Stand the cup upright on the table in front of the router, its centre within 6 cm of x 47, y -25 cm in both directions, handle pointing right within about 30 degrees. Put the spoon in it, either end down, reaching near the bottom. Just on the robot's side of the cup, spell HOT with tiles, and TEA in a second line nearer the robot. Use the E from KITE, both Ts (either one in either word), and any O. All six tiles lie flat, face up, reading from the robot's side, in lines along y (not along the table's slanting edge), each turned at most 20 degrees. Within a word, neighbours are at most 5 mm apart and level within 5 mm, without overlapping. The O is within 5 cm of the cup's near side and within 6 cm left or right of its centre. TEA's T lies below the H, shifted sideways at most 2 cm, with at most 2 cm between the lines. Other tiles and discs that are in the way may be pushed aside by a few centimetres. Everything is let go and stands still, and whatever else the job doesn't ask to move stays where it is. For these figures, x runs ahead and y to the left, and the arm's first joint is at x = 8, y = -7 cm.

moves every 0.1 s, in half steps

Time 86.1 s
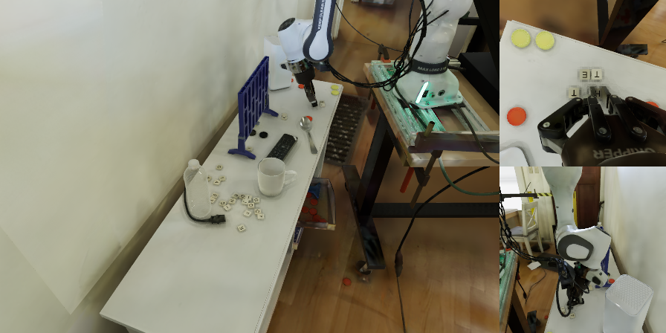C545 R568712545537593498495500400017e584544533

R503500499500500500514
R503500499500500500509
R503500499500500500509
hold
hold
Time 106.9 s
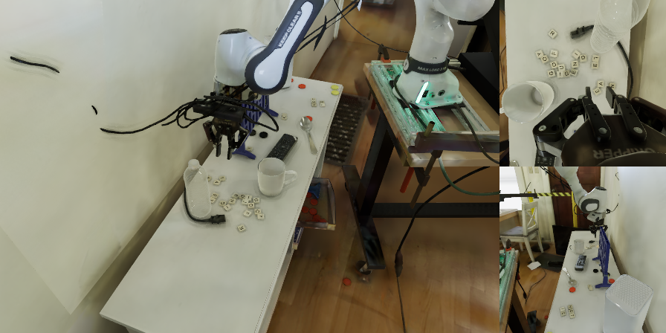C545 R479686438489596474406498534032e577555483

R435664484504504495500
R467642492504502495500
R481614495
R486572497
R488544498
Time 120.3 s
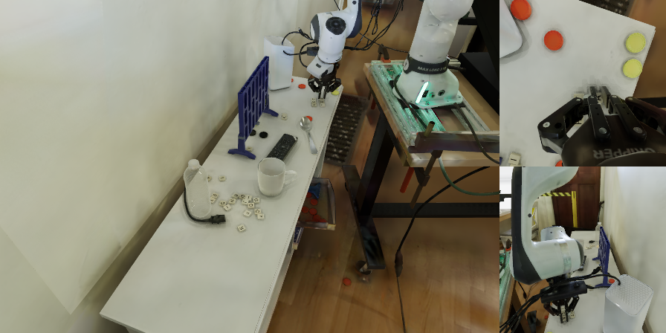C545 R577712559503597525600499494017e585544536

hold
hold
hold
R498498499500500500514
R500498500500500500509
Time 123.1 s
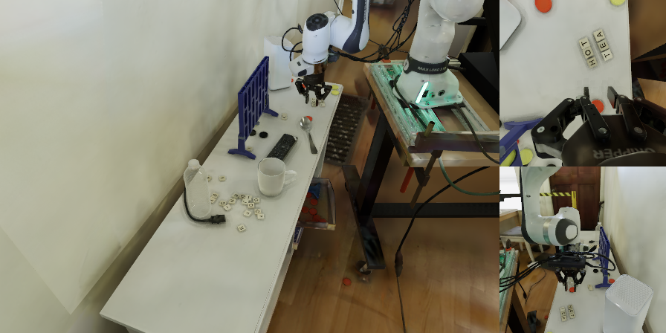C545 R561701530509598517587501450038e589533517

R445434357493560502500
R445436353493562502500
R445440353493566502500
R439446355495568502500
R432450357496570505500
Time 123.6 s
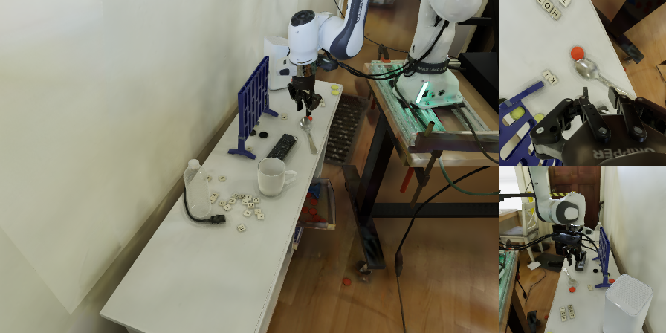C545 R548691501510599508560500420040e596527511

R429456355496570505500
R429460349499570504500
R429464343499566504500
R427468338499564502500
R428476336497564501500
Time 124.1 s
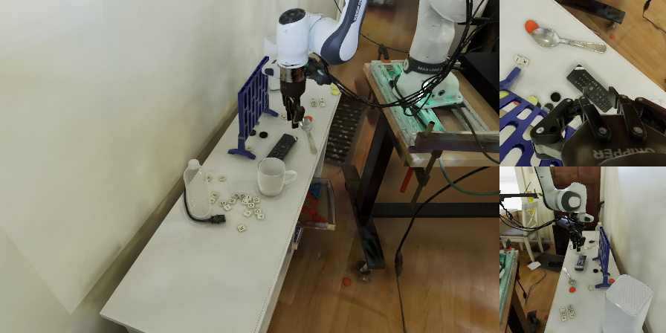C545 R534682472506600502522501402040e596527503

R426484335497564501500
R426492335497564501500
R424498334500564500500
R423510336502570501500
R421522337502576501500
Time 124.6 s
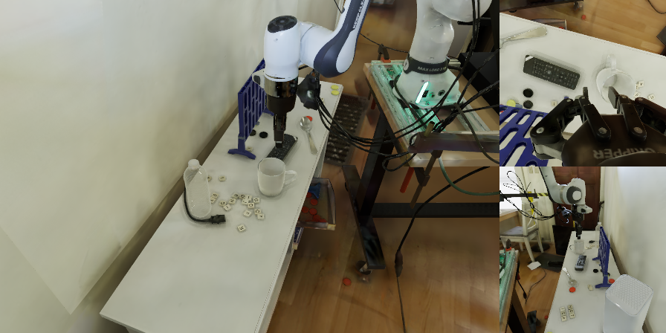C545 R521677442501600499482499402040e592533491

R427536355504572501500
R433546372504568501500
R452556418504546500500
R469562456503528497500
R482552485502514494500
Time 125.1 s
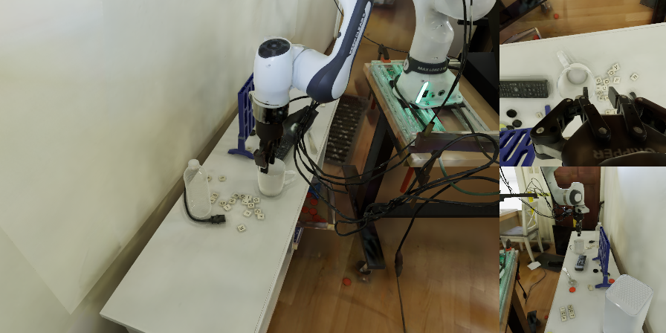C545 R512682422498600499452498412040e587543479

R489536500502508494500
R493522502501506496500
R498514499
R503510497
R505512498
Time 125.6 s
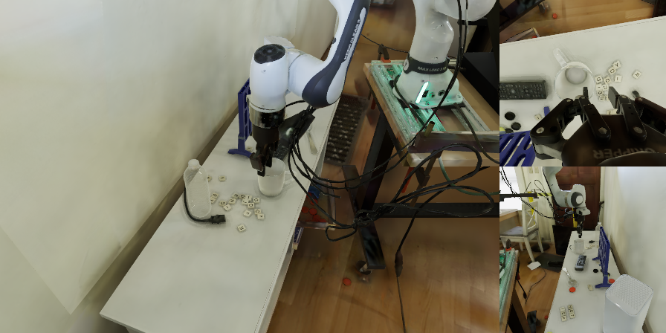C545 R510684423498600499450499413040e585545478

R505512498
R503510499
R503506499
R500502500
hold
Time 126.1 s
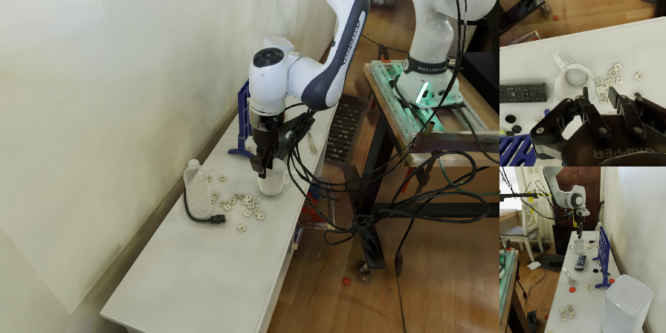C545 R511686422500600500449500414040e585546477

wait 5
R505512504
R507524505
R507534505
R505538504
R499534502
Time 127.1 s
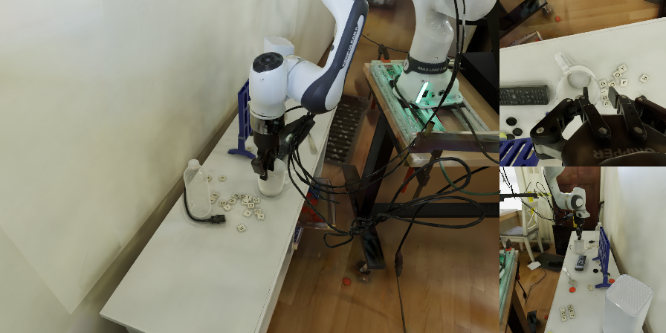C545 R512689423501600501449502414040e584548476

R496530499
R493526495
R491524495
R489522494
R489522494
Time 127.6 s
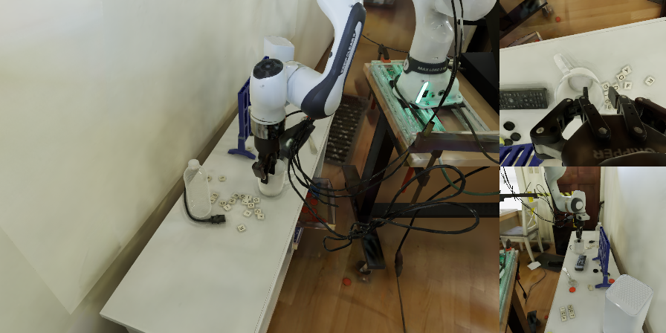C545 R513693424502600501449502414040e583550476

R489518494
R489514494
R489508494
R489506494
R493504495
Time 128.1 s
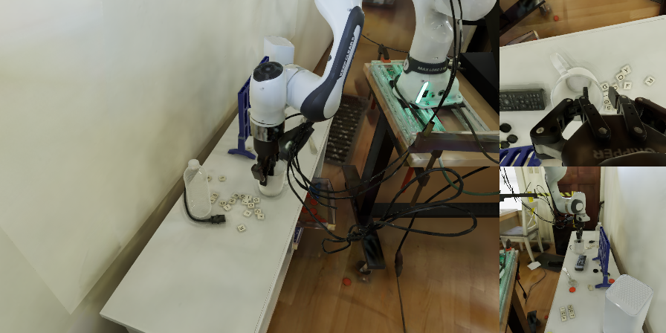C545 R512695423501600500449500414040e582551475

R496504499
hold
hold
hold
hold
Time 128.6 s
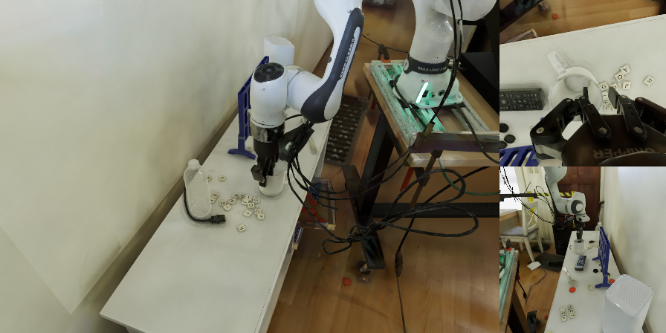C545 R512695423500600500449500414040e582552475

hold
hold
R500498500500500500460
R500498500500500500460
R500498500500500500463
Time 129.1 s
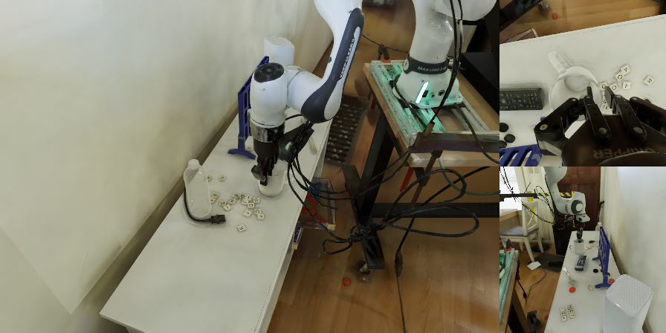C545 R512695423499600500450500414023e582552475

R500498500500500500472
R500498500500500500482
R500498500500500500491
R503500499501500498494
R503500499501500498494
R503500499501500498494
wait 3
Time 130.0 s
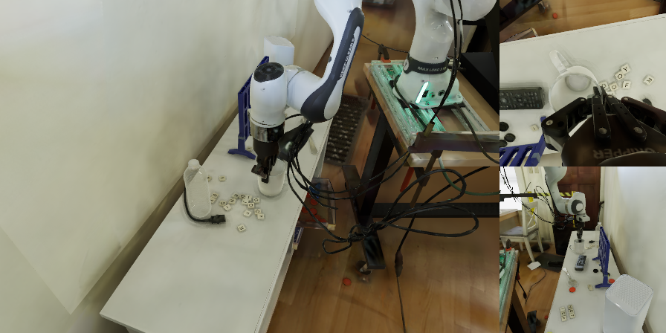C545 R511695423499600500450500414006e582552475

hold
R503486499
R503472499
R504444506498494499494
R508416514498488499494
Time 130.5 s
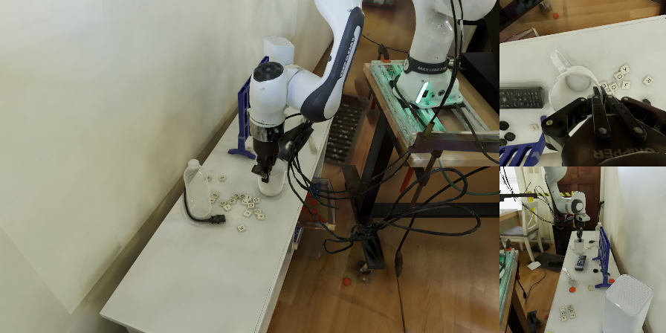C545 R511694423500600501451500413006e583550476

R526406566498474499494
R548406617498460499494
R571422664501450498494
R584436690501446498494
R591452695499442502494
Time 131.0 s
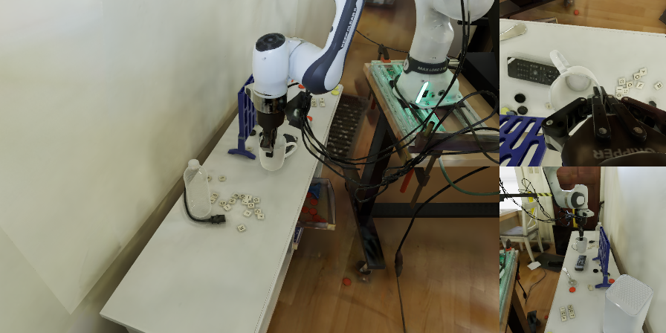C545 R516684443502600501475502403006e587539487

R596462688497442503494
R598468682497440503494
R595470677496440505494
R592472676498440506494
R586474674497440507494
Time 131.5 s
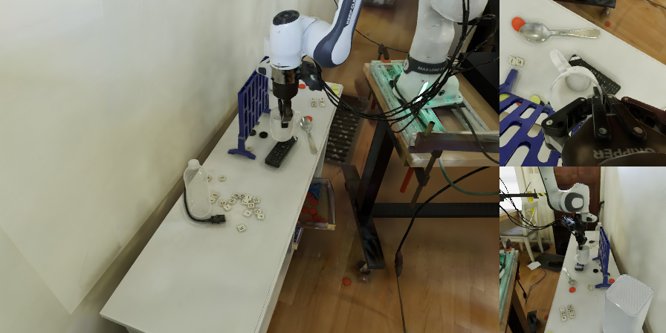C545 R530684477503600501513500401006e594529503

R584478673497440507494
R581480670497440507494
R577484670497440507494
R575486670499442508494
R571488668499442508494
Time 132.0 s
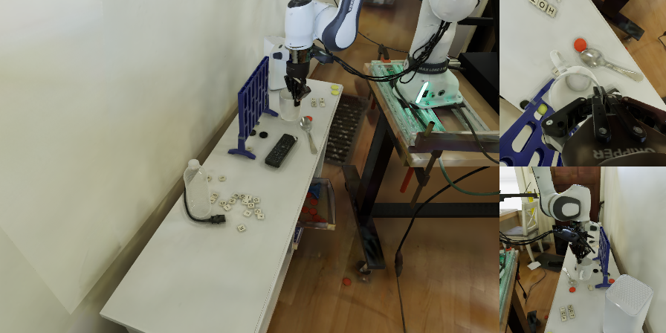C545 R544686509504600500548498412006e601525517

R569490667499442508494
R567492667499442508494
R565492668501442509494
R555498647501448509494
R547506625501456509494
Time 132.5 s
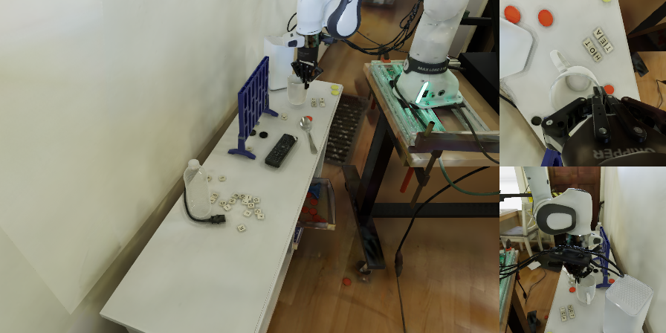C545 R556688541504600500575497434006e606525531

R527516575499470508494
R511526532499484508494
R496518505499492508494
R486508497499496508494
R482498497501498509494
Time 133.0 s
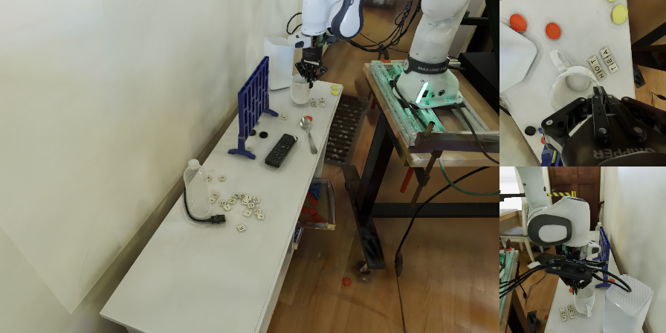C545 R561693547504600499581497442006e605527536

R480490503501498509494
R483488504501500509494
R485488505501500509494
R490488505502500507494
R497490503
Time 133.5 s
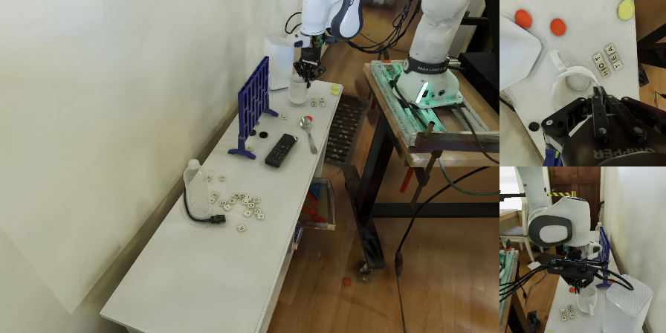C545 R558692547501600500582499442006e604528536

R501492503
R503492499
R503494497
R503494497
R506494496
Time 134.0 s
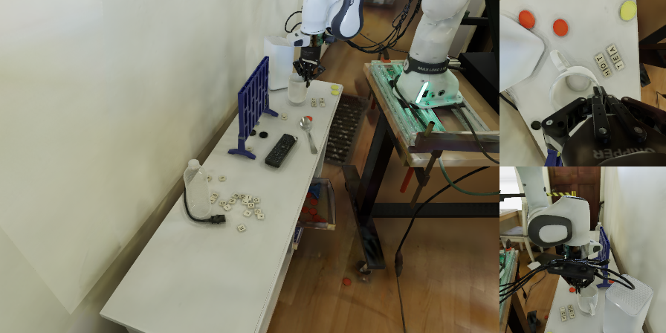C545 R558692548500600500582500443006e604527536

R506496496
R505498498
hold
hold
hold
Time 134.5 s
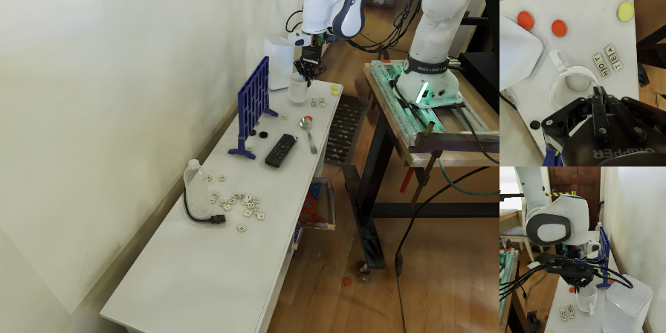C545 R559691547500600500582500443006e605527535

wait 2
R498508499
R498514499
R498518499
R496520499
R496524499
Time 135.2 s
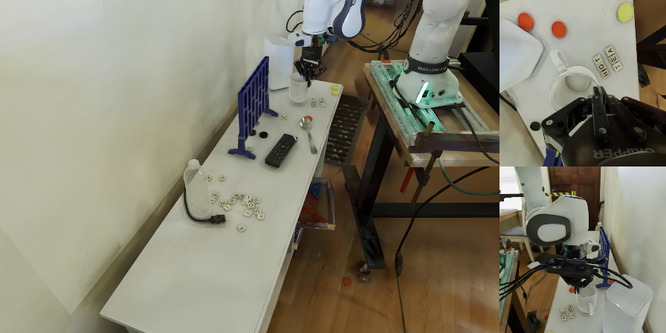C545 R559692548500600501582501442006e604527535

R496524499
R496524499
R494522500
R493522502
R491520501
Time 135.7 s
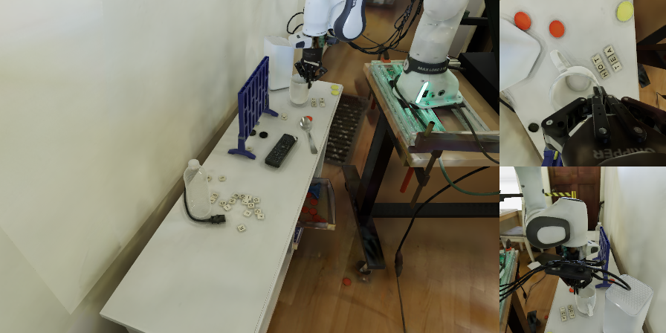C545 R560693547500600501582500442006e603528535

R490518503
R490516503
R490516503
R490516503
R490516503
R493512502
